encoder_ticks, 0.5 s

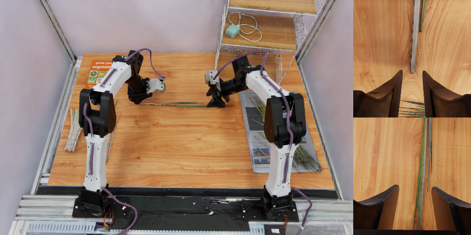R joints 11 122 97 -49 -55 -76, 429 -102 89, 1 83 -56, 100 5 8, 46. L joints -11 134 116 -67 12 75, 462 207 37, 5 -23 -97, -100 -6 -4, 23. Camera -168 8 960, 50 2 -86, 2 -100 -2
2171,3439,3147,1491,1428,1185,46,1918,3575,3371,1287,2188,2898,23

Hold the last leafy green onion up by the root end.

2186,3486,3215,1435,1391,1154,46,1913,3615,3432,1248,2210,2940,24
